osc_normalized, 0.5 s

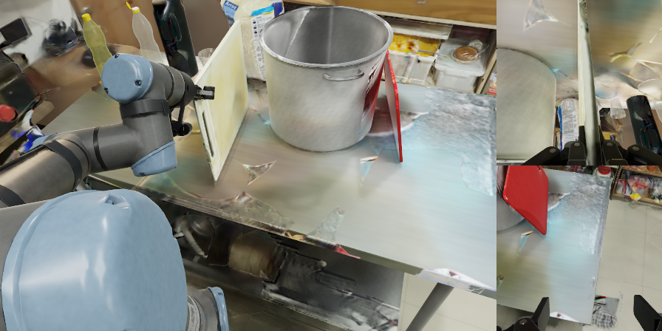R 370 -386 418, 48 1 -88, 3 -100 0, 88. L 530 315 298, 77 -1 -64, 1 100 1, 13. Camera -118 4 773, 66 22 -72, 22 -97 -9

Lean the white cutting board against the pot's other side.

[0.000, 0.000, 0.000, 0.000, 0.000, 0.000, -1.00, 0.129, -0.135, -0.012, 0.076, -0.002, 0.029, 1.00]
